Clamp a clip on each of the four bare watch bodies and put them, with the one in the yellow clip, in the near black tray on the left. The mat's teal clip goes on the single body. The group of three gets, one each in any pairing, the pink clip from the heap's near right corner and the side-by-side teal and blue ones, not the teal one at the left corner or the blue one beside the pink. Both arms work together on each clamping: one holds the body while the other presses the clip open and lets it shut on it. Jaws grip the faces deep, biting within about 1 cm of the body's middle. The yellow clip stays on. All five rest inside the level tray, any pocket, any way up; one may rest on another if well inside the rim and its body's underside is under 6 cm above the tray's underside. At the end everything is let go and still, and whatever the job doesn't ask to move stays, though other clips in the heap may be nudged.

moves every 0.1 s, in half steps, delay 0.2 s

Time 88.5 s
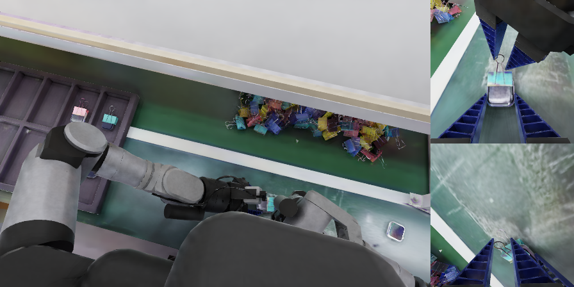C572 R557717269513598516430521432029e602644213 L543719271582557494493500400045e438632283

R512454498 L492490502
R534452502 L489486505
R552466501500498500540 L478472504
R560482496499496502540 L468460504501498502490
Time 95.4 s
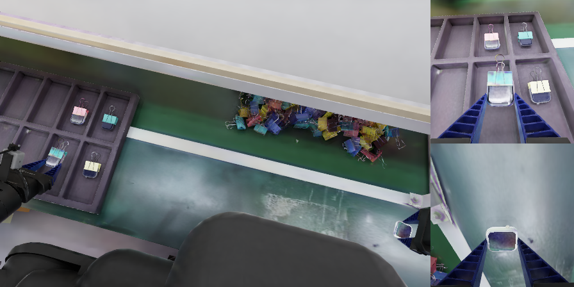C572 R639712251500600500455500411050e625610195 L386705301523565573596499471045e383592240

L486502502500496500490
L486502502
L486502502500496500490
L486502502
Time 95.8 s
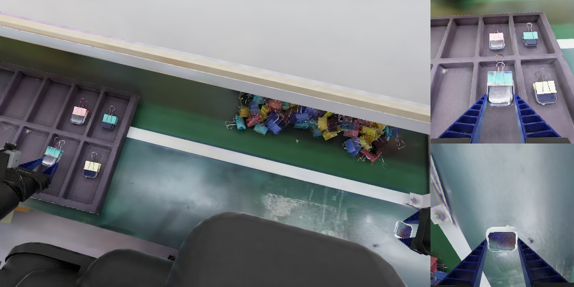C572 R640712251500600500455500411050e625610195 L384705302521565573596500473045e383593240

L490502501
hold
hold
hold
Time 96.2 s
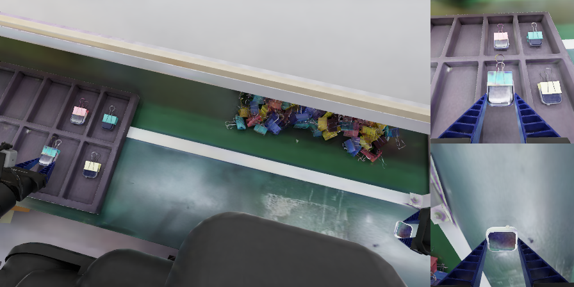C572 R640712251500600500455500411050e625610195 L381705302519565574597500475045e383594240

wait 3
R482498503 L504514499498498501490
R464496507500498500490 L507526496498496501490
R445494511500494500490 L505532496
R435492512500492500490 L502532499
R431492513499490502490 L500532500
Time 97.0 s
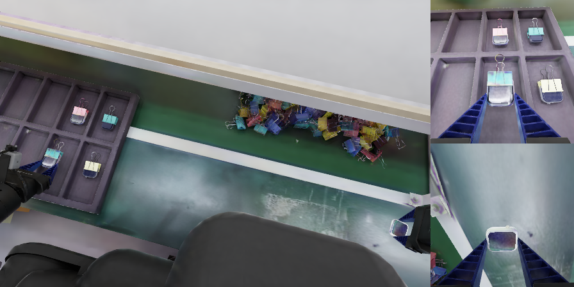C572 R635711252500600500455500410050e625609195 L382709301518565573597500476045e383596239

R432492510498492501490 L498530501
R429492515500494500490 L496524501
R425494514501492502490 L498518501
R427496516501492502490 L498510499500500500514
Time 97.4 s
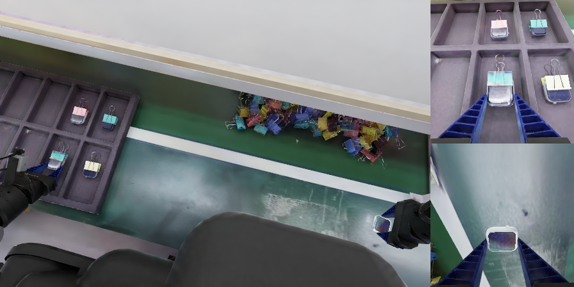C572 R621709255500600499459500409050e625609195 L383715301518565574597500476045e383603237

R429496513500492500490 L498502501500500500506
R427498514500492500490
R425498514501492502490e486540517 L500496500
R447500512501494502490e489532512
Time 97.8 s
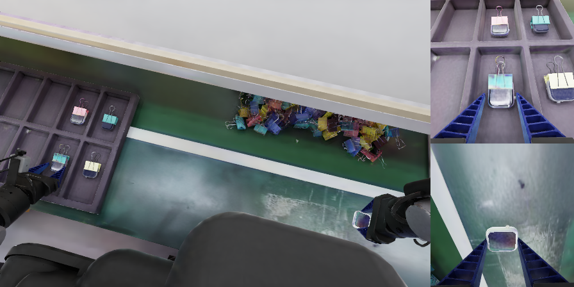C572 R609707258500600500463500407050e625611197 L382717301518565574597500476053e384605237

R448498514501494502490 L498482501
R440500514500494500490 L498468501
R447502510 L498474501
R449502509500494500490 L504472499500500500521
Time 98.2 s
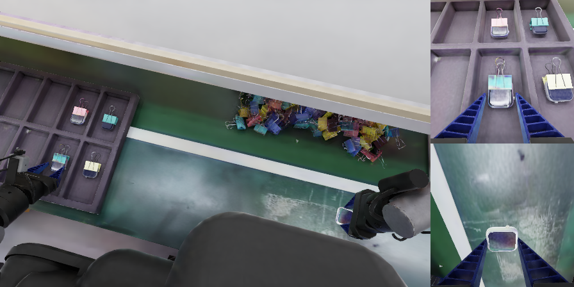C572 R595707261500600500467500406050e622618201 L383714301518565574597500476051e384603237

R439502512499494498490 L506458498500500500521
R445500511501494502490 L504466501500502500512
R449500511501494502490 L518476497499506498500
R439502512500494500490 L529476493499510498500
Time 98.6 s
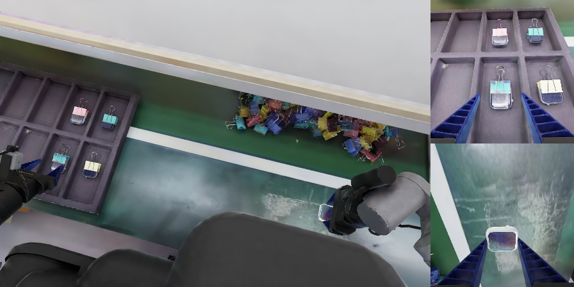C572 R584707263500600500470500404050e619624207 L383708301518565574597500476071e383595239

R447500510500494500490e476532524 L524482495500508500500
R449500511500494500490e475532527 L531492493500510500500
R438502515500494500490 L545496490500514500500
R449502511 L535498491500512500500
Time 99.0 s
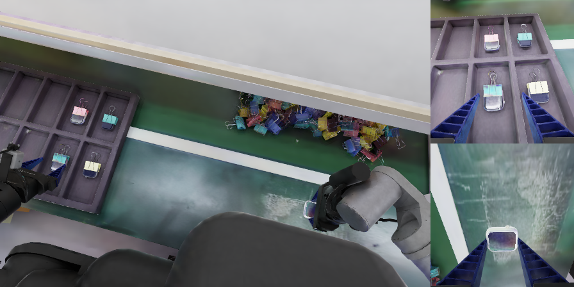C572 R575707265500600499474500404050e616628211 L387704301522565573596499471072e383591241

R450502509500494500490 L535500491499512498500
R439502512500494500490 L546500492500516500500
R447500510 L536500495500512500500
R453502510500496500490 L536500493499510498500
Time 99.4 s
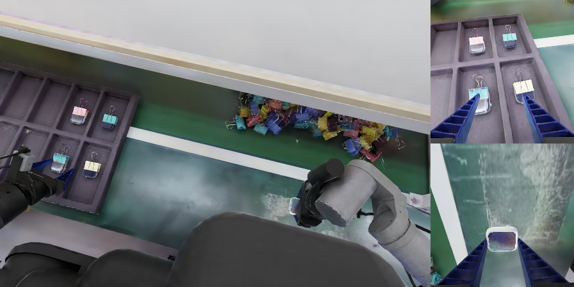C572 R563707268500600500477500403050e610634219 L396703299530564570592499461072e384590241

R441502514500494500490e473504548 L545500490500514500500
R449502509500494500490e482496543 L538500493500512500500
R453502512500494500490 L536500493500512500500
R437502513500494500490 L545502490500516500500
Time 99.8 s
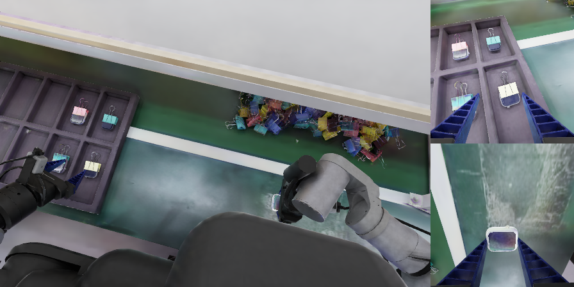C572 R552707270500600500480499402050e605637225 L404703298536564568589499454072e384590242

R451500511 L536500493499512498500
R452502508500494500490 L536500493499512498500
R441504514499494498490e462494547 L547502490500514500500
R449502509e472488544 L538500493500510500500
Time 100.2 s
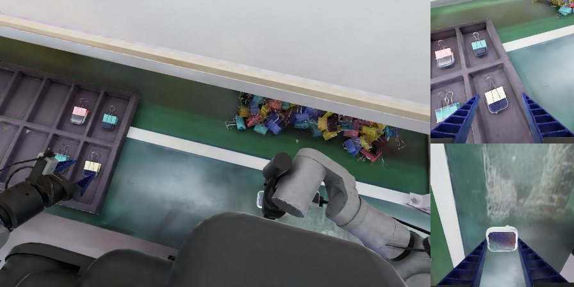C572 R541707272500600500484500401050e597638233 L412703296543563564584498445072e384591242

R453502512500494500490 L538500495499512498500
R441504512500494500490 L546500494502516499500
R450500509 L536500495501510498500
R455506510499496498490 L539502492499512498500
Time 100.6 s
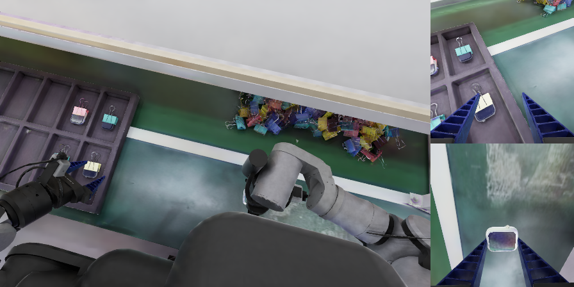C572 R532707275500600500486500401050e592637240 L419703295549563560579498438072e384591243

R441510514499494498490e451490538 L547502490500516500500
R452506508e466484533 L538500493500512500500
R469520509502496499490 L539500492500512500500
R463538509500496500490 L551500491500516500500
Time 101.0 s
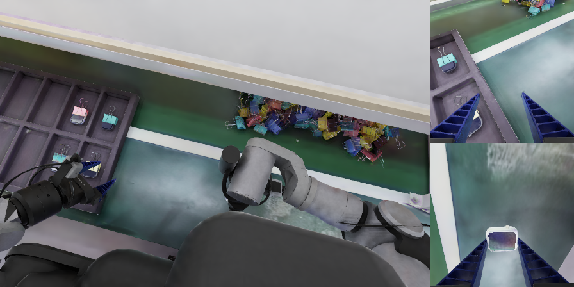C572 R520708277499600499490499401050e582637247 L428704294555562556572498431072e384592243

R471546502 L562500490501518498500
R490550501 L559500488501520498500
R499542498 L559500488499520498500
R499528496 L560500490499518498500
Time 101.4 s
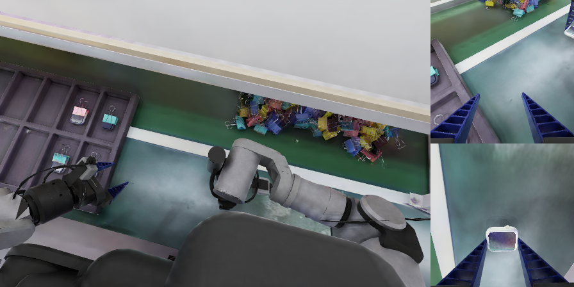C572 R513715279499600500492500400050e575638249 L440704291562562548563498422072e384594244

R499514498499498498516 L558500491501518498500
R498506499499498498516 L553500490502516499500
R498502499500500500513 L551500491500516500500
Re505490509 L553498490499518498500
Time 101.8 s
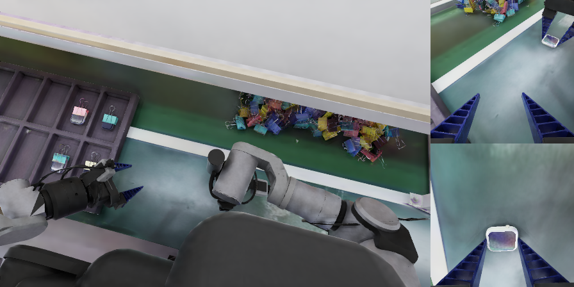C572 R513720279500600499492499400057e574639248 L451704289569561540551498414072e385597246

R500490500e506486513 L552498493501516498500
R502480501 L548500492500514500500
R500484500 L531500493500510500500
R498482501 L525498494502508499500
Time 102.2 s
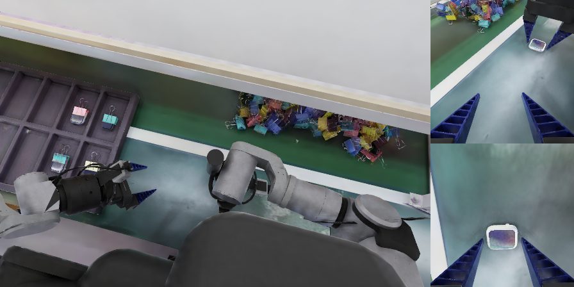C572 R513719279500600499493499400064e574638249 L462704288573560532541498409072e386600248

R498480501 L525502494500508500500
R498478501 L525500494499508498500
R500482500 L520500496500506500500
R498488501 L511502497
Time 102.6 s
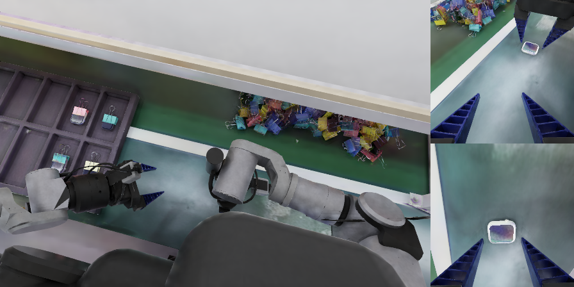C572 R513715279500600499493499400064e575637250 L467704286575560527535498406072e387602250

R498490501 L511500497500504500500
R498488501 L512498498499506498500
R498488501e506484513 L514500498
R498488501e506482513 L512500498500504500500
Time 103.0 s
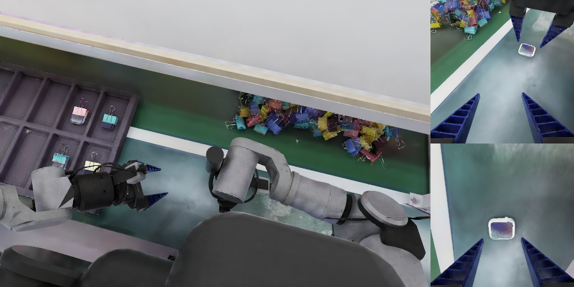C572 R513712279500600499493500400064e576636251 L470704286576560524532498405072e387603251

R502492499 L510500497
R499496498 L504500499
hold
hold
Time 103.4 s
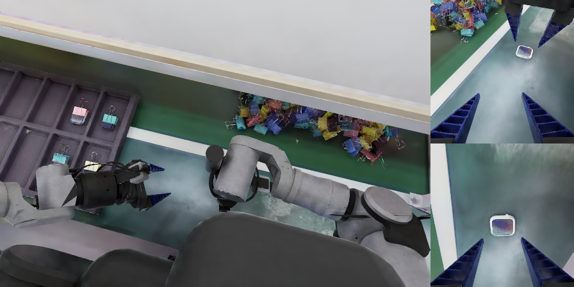C572 R513710279500600500493500400064e576634252 L472704286577559523530498405072e388603253

hold
R510500514503494495466 L508502500500504500500
R523500528506488492466 L516504497500506500500
R534498544509486487479 L522506497502508499500
R542498554510484484500 L527508494502508499500
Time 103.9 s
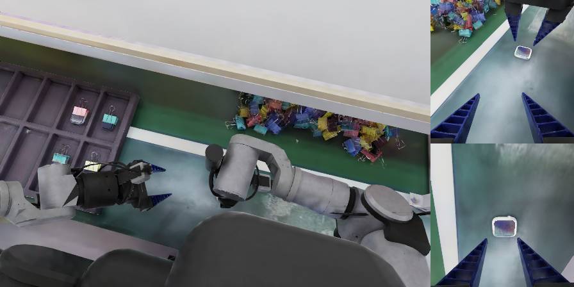C572 R514710281502600501496501400043e576632253 L474704285578559521528498404072e388604254

R545498559512482484500 L532508495500510500500
R543498558512480484500 L534508494500512500500
R545498557509482483500 L532508496502512501500
R545498557509482483500 L534510494500512500500
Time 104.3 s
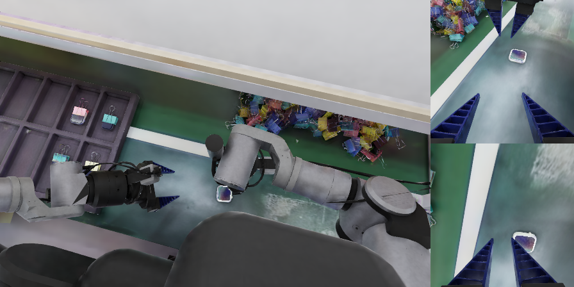C572 R522709291512599509510508401031e575628256 L480705284579559516521498402072e391607257

R543498558512482484500 L534510494500512500500
R541498559512482484500 L534508496502512499500
R545498557510480484500 L534508496502512499500
R545498557510480484500 L534510496500512500500
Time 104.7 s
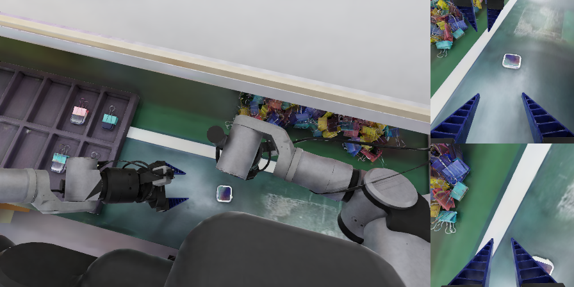C572 R530709302520596518523513404031e575625259 L486707283580558510514498401072e394610262

R545498557511482482500 L534510494500512500500
R545496557511482482500 L534510494502512499500
R542498556510482484500 L532510495502512499500
R540498555510482486500 L530508497501510502500
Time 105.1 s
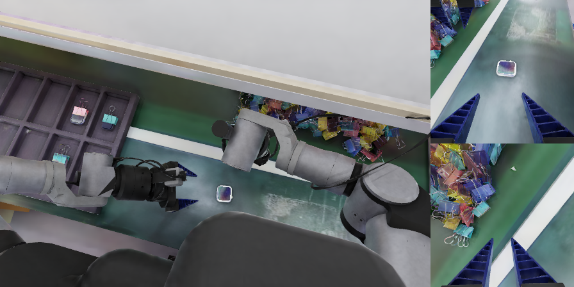C572 R540708315529591530541516410031e574621261 L495709281582558502504499400072e400613269

R529498535505490490500 L518504499500506500500
R525498528504492493500e499506498 L514504498502506499500
R521498529506490492500e501508496 L514506498
R518500526506492494500 L516504499500504500500
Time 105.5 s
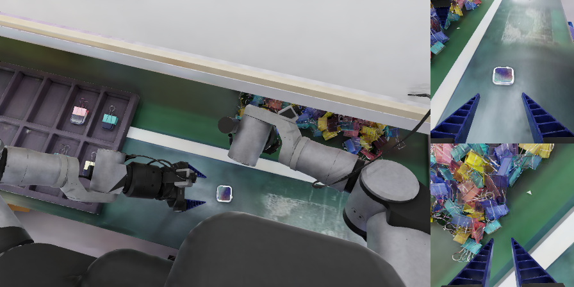C572 R547708324533586538551517416031e574620261 L500710280582558498498499400072e404614273

R516500524505492494500 L510504499
R512502513503496495500 L504502501500502500500
R512500511503498495500 L504502499
R508500512501496498500 L506502500500502500500
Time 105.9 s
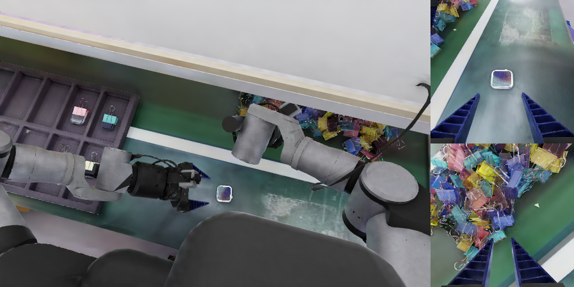C572 R550707329534583543558517420031e574621261 L503711280582558496495499400072e406615275

R508498514501496498500 L506500500
R510498514503496497500 L504500501500502500500
R510500512503496497500 L504502499
R510500512503496495500 L506502498500504500500
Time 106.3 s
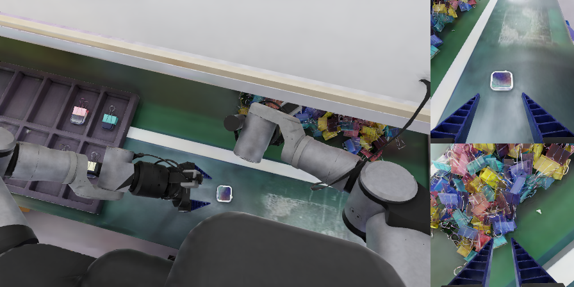C572 R552707332535582545560517422031e574621261 L504711280582558494494499400072e407616276

R509500508 L504502499
R501500504
hold
hold
